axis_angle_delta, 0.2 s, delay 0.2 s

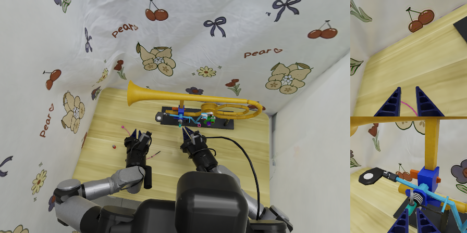R 452 28 206, 85 50 -18, 50 -86 -5, 11. L 451 260 127, 93 11 -35, -10 -84 -53, 20. Camera 20 56 1292, 41 2 -91, 7 -100 1

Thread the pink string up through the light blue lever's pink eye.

right rotation: -0.85 0.26 -0.47 0.1; gripper: 1.1
left position: 1.2 3.3 -3.9; rotation: 0.43 0.81 0.40 18.9; gripper: 1.9
